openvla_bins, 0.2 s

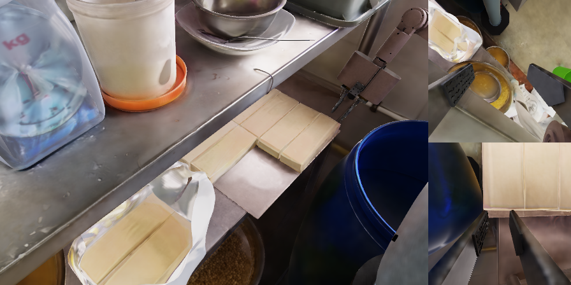R 409 -98 1046, -39 72 57, -72 -62 30, 30. L -238 230 256, 8 66 75, 3 75 -66, 82. Camera 775, 0 -67 -74

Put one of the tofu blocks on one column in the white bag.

126 135 146 122 129 126 90 128 128 128 128 128 128 254
